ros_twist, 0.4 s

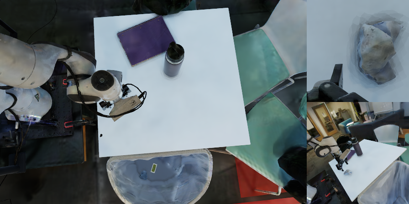R 389 -39 98, 0 0 -100, -87 -49 0, 87. Camera 529 -256 1116, 3 18 -98, 99 -12 0

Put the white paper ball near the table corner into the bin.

twist: {linear: {x: 0.001, y: 0.010, z: -0.081}, angular: {x: 0.00, y: 0.00, z: 0.00}}
gripper: {position: 0.088}
